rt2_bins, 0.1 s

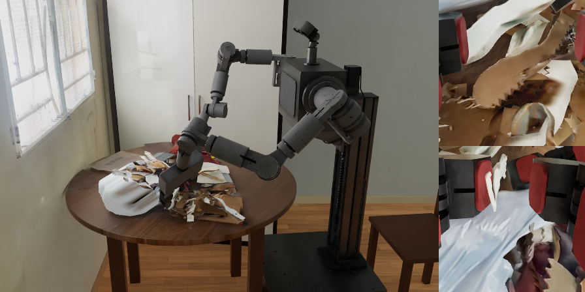R 564 42 74, 35 79 -51, 15 49 86, 43. L 567 98 51, 8 -67 -74, -83 -46 32, 106. Camera 561 1777 880, -10 -93 -34, -99 10 0

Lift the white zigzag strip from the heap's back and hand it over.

0 128 128 127 128 129 128 153 128 128 128 128 128 128 0
